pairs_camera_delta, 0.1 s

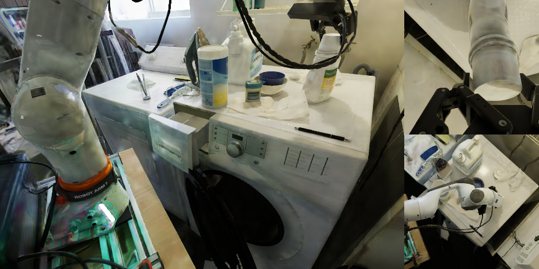R 441 -312 659, 50 58 64, -41 -49 77, 68. Camera 354, -8 -82 -57

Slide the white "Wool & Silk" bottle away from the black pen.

position x=+5 y=-4 z=+5 rotation rx=+0.2 ry=+0.1 rz=-1.2 grip=-40
